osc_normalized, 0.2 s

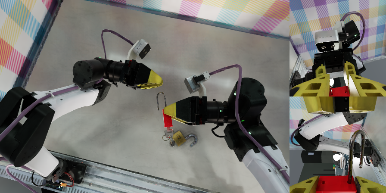R 245 -24 275, -20 98 -8, 11 -6 -99, 38. L 320 19 279, -7 -98 18, -17 19 97, 20. Camera 142 16 748, 26 6 -96, 23 -97 1

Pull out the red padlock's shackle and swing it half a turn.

[0.000, 0.000, 0.000, 0.000, 0.000, 0.000, 1.00, 0.006, 0.056, -0.016, 0.038, -0.006, 0.033, 0.55]
